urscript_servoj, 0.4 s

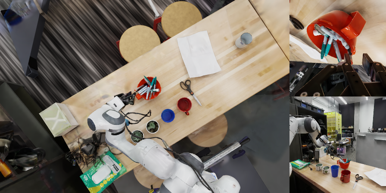R joints 22 38 -2 -84 -48 105 81, 691 69 123, 11 -72 -68, 67 56 -48, 28. Camera 544 82 1439, 7 -5 -100, -55 -83 0
servoj([0.3753, 0.6709, -0.0299, -1.4657, -0.8293, 1.8400, 1.4056])
rq_move(173)

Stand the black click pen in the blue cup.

servoj([0.3636, 0.6770, -0.0435, -1.4770, -0.8301, 1.8646, 1.4013])
rq_move(175)
